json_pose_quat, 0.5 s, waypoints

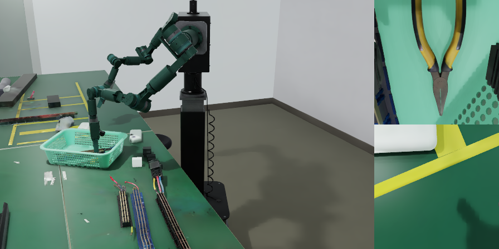R 577 -299 163, 43 -3 -90, -5 -100 1, 79. L 497 248 90, 0 -1 -100, -28 96 0, 65. Base. Camera 19 2141 907, 0 -94 -34, -100 0 0
{"right": {"position": [0.577, -0.299, 0.163], "rotation": [0.010, 0.975, -0.023, 0.220], "gripper": 0.079}, "left": {"position": [0.497, 0.248, 0.090], "rotation": [0.001, 0.142, -0.990, 0.003], "gripper": 0.065}, "base": [0.000, 0.000, 0.000]}

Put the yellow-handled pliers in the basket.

{"right": {"position": [0.577, -0.300, 0.163], "rotation": [0.009, 0.975, -0.024, 0.221], "gripper": 0.080}, "left": {"position": [0.499, 0.250, 0.119], "rotation": [-0.002, 0.148, -0.989, -0.002]}, "base": [0.000, 0.000, 0.001]}
